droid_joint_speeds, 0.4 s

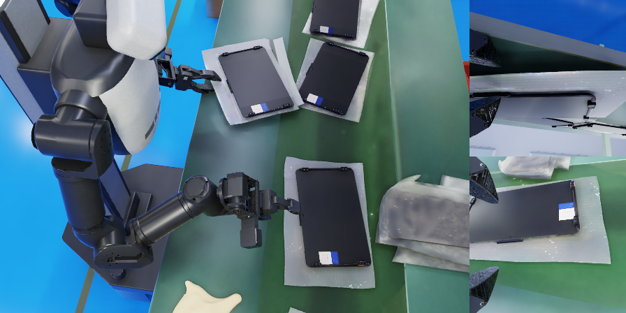R joints -6 -23 25 -120 -111 -27 -74, 478 -151 121, 53 18 -83, -84 -6 -55, 86. L joints 66 23 0 -122 127 -25 -22, 182 398 31, 84 30 -44, 40 19 90, 41. Camera 404 -660 1242, -7 52 -85, 99 14 0

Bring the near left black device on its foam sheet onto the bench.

[0.00, 0.00, 0.00, 0.00, 0.00, 0.00, 0.00, 0.08, -0.03, 0.01, 0.01, 0.00, 0.01, -0.01, 0.02, 0.57]
